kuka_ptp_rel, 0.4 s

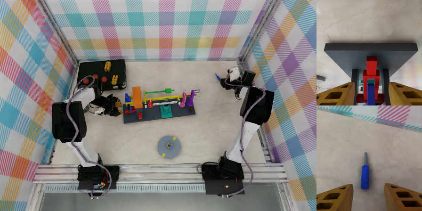R joints -20 126 74 16 -34 -24, 547 -408 54, 83 28 -49, 35 -94 4, 33. L joints 3 103 65 -48 37 -97, 331 219 66, 8 -60 -80, 99 13 0, 36. Camera -163 1 960, 50 1 -87, -1 -100 -1

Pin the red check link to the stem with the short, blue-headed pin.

R: PTP_REL {A1 0.88, A2 2.51, A3 2.56, A4 0.09, A5 0.74, A6 0.59}
R: GRIP(34.4)
L: GRIP(36.4)
